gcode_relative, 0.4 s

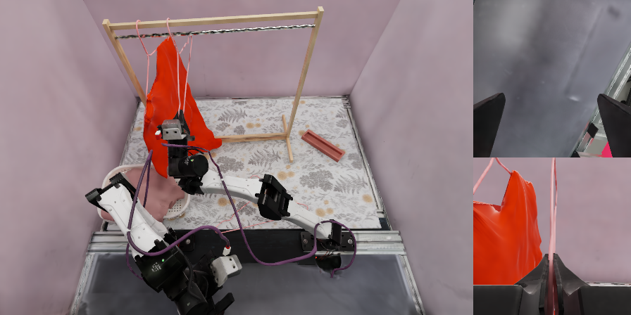R 308 212 402, 89 4 45, 3 -100 3, 3. L -179 97 189, -3 -58 -82, -84 -43 34, 93. Camera -190 25 961, 51 2 -86, 0 -100 -2

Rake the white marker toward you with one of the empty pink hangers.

T1 G91 G1 X1.4 Y-0.6 Z11.4 A0.3 B0.0 C0.0 S0.0
